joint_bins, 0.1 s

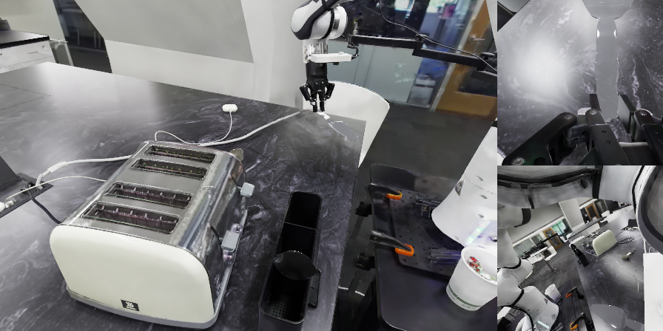R joints -28 33 -18 -97 14 102 1, 414 -366 67, -26 36 -90, 81 59 0, 25. Camera 383 631 464, 23 -79 -57, -95 -30 4

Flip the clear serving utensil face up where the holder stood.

128 128 128 128 128 128 128 1
